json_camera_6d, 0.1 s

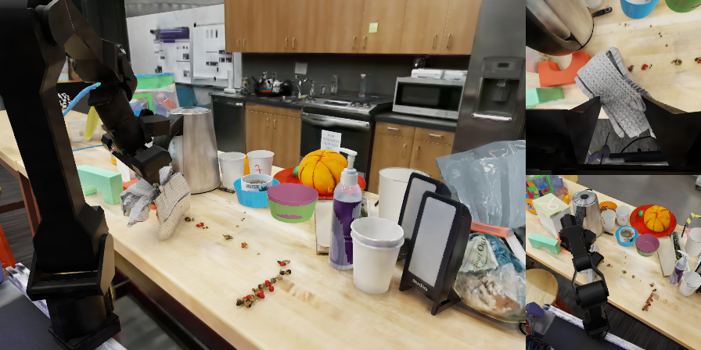R -239 5 715, 18 77 61, 68 35 -64, 53. Camera 357, 0 -94 -33
{"arm": {"position": [-0.239, 0.005, 0.715], "rotation": [0.708, -0.534, 0.463, 0.683, 0.350, -0.641], "gripper": 0.053}}

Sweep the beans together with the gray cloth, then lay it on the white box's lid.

{"arm": {"position": [-0.253, 0.008, 0.717], "rotation": [0.711, -0.530, 0.462, 0.680, 0.349, -0.645], "gripper": 0.047}}
